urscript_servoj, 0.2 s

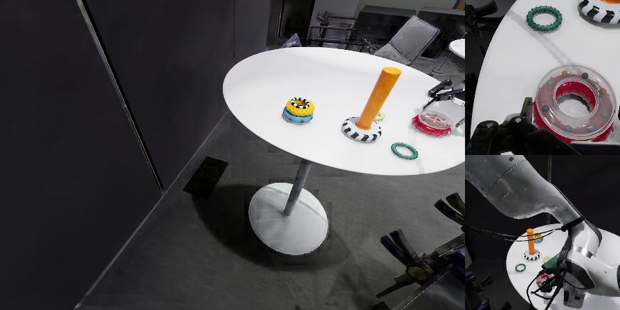R joints -36 41 -8 -101 40 99 26, 459 -229 41, 0 77 -64, 100 0 -1, 88. Camera 272 544 403, 63 -30 -72, -43 -90 0
servoj([-0.6199, 0.7144, -0.1372, -1.7663, 0.6928, 1.7288, 0.4526])
rq_move(0)

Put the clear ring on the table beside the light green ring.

servoj([-0.6224, 0.7144, -0.1354, -1.7663, 0.6920, 1.7288, 0.4526])
